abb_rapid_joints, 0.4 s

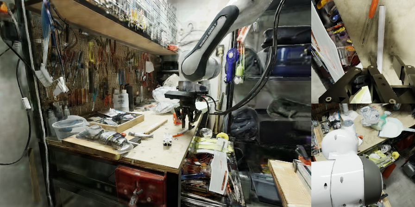R joints -31 12 9 -131 -4 145 85, 495 -195 16, 0 1 -100, 97 -26 0, 33. Camera 297 484 252, 47 -87 -17, -88 -47 -1
MoveAbsJ [-30.9,12.1,9.1,-131.1,-3.9,144.8,85.4], vmax, fine, tool0;
g_MoveTo 32.9;

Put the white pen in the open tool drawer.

MoveAbsJ [-30.9,13.0,8.9,-132.4,-4.4,147.0,85.3], vmax, fine, tool0;
g_MoveTo 32.7;
